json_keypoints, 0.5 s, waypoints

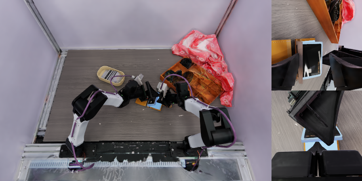R 282 -154 49, 33 77 -54, 92 -40 -1, 0. L 318 -131 48, 38 -84 -39, -18 -48 86, 74. Camera -158 -29 966, 49 1 -87, -1 -100 -2
{"right": {"points": [241.9, -247.2, 113.7, 272.5, -150.4, 48.9, 290.8, -158.4, 48.8]}, "left": {"points": [272.2, -29.9, 94.0, 309.1, -153.2, 88.0, 326.2, -108.6, 7.5]}}

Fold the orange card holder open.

{"right": {"points": [254.5, -234.2, 116.6, 285.3, -137.6, 51.6, 303.6, -145.6, 51.5]}, "left": {"points": [261.9, -1.3, 121.0, 298.7, -124.9, 113.4, 314.9, -78.1, 31.7]}}
